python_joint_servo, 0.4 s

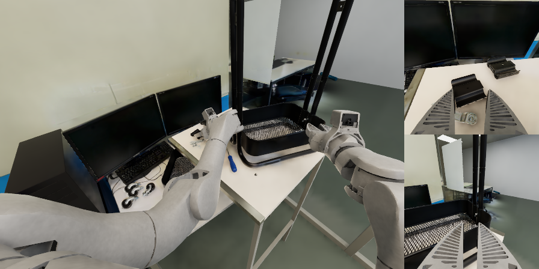R joints -58 3 -3 -150 -3 -68 -6, 617 -238 187, 96 -8 -28, -8 -100 0, 29. L joints 14 -21 -3 -65 -14 35 61, 774 235 23, 60 51 -61, 65 -76 1, 73. Base. Head 13 36. Camera 46 35 547, 79 22 -58, 20 -98 -9
right.servo_j([-1.008, 0.050, -0.056, -2.614, -0.046, -1.191, -0.099])
right.gripper.move(0.029)
left.servo_j([0.236, -0.364, -0.050, -1.134, -0.252, 0.606, 1.057])
left.gripper.move(0.073)
base.move(0.000, 0.000, 0.000)
head.move(0.224, 0.633)

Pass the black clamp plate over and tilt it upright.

left.servo_j([0.340, -0.275, -0.003, -1.396, -0.295, 0.856, 0.904])
left.gripper.move(0.067)
